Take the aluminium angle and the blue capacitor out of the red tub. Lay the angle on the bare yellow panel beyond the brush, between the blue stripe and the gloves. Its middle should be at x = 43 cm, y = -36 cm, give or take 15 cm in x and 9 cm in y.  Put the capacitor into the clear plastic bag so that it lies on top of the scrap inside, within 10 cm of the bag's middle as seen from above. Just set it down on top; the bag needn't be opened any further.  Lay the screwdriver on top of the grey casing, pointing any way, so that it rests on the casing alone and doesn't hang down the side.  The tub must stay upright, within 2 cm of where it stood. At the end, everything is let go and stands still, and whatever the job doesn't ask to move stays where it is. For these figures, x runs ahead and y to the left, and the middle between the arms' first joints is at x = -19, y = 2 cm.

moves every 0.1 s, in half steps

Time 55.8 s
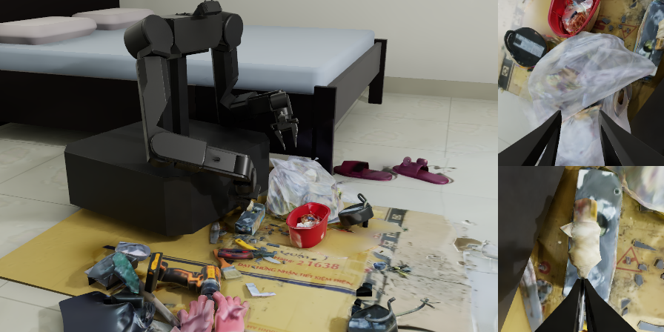C520 R496712702502592540598506482005e435638654 L538670746522589459403526503039e483649823

R508490504
R507494503
R504496502
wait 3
R504508499
R507518500
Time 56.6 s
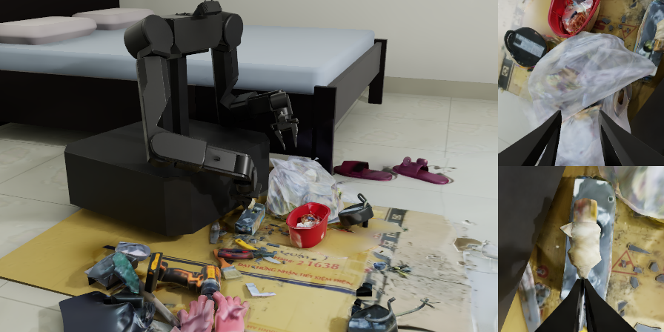C520 R498711703504591542598504481005e436638654 L538670746522589459403526503039e483649823

R506526494
R501528490
R502524484495498503496
R506514484494498502496
R509512485
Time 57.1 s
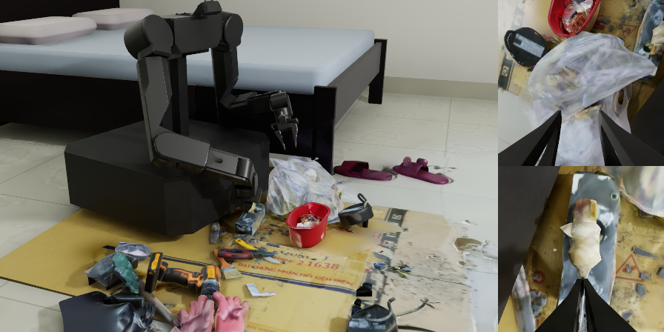C520 R498715704503590543598505481005e438638656 L538670746522589459403526503039e483649823

R509516485
R506518484
R508514483
R506508484
R506504484
